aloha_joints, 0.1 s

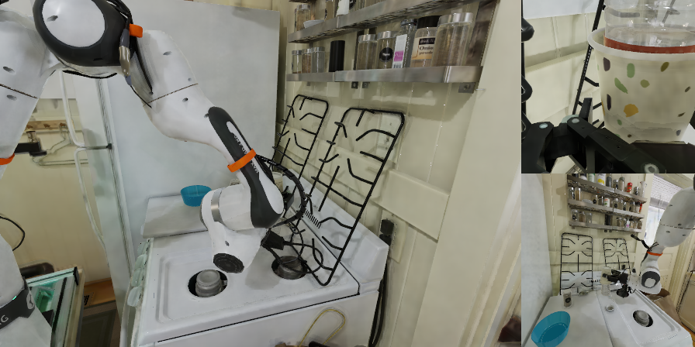R joints 10 31 -16 -130 135 91 -160, 660 124 189, 72 69 14, -69 72 0, 87. Camera 256 -550 508, 44 83 -34, 89 -46 2
[0.171, 0.534, -0.283, -2.270, 2.348, 1.580, -2.795, 1.00]

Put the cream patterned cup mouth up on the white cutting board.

[0.172, 0.528, -0.283, -2.279, 2.347, 1.579, -2.796, 1.00]
